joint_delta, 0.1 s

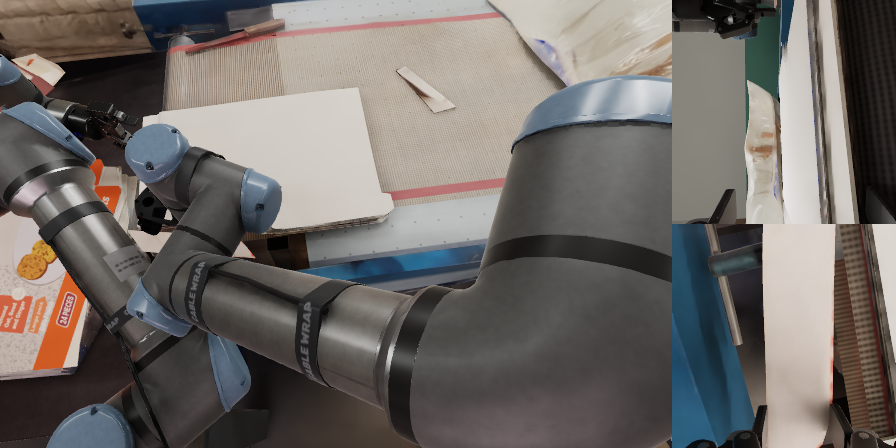R joints -21 -118 -94 -58 90 -20, 350 236 61, 0 -1 -100, 100 -2 0, 45. L joints -47 -162 -37 -155 53 266, 620 475 47, -17 -98 -8, 1 7 -100, 88. Camera 73 -6 760, 42 4 -90, 4 -100 -2

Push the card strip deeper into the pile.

R500500500500500500460 L497503496504497499500
